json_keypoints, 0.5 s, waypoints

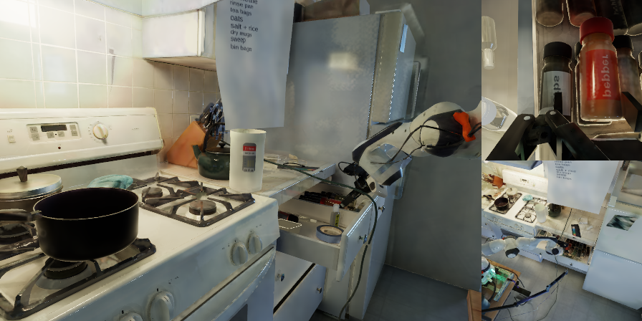R 569 -658 -115, 61 -9 -79, -5 -100 8, 63. Camera 248 643 317, 54 -82 -20, -83 -56 5
{"arm": {"points": [495.4, -646.8, -20.2, 570.5, -616.4, -117.9, 566.6, -698.7, -111.5]}}

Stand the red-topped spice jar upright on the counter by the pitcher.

{"arm": {"points": [501.5, -657.8, -31.9, 576.0, -629.4, -130.6, 572.7, -711.3, -122.2]}}
